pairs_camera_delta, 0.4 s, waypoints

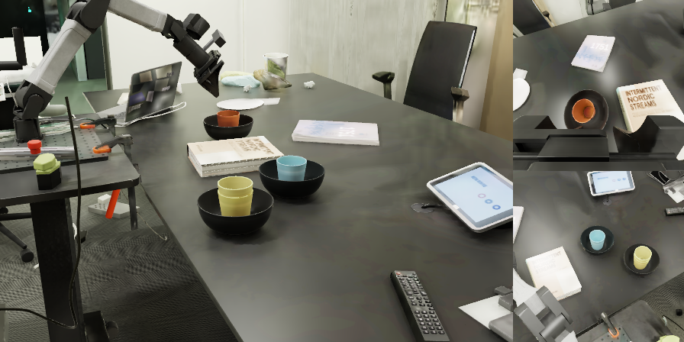R -135 -256 1699, 67 59 45, 17 47 -87, 60. Camera 556, 0 -93 -36

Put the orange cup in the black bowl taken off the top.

position x=-2 y=-4 z=-4 rotation rx=+0.1 ry=-0.1 rz=+0.0 grip=-1
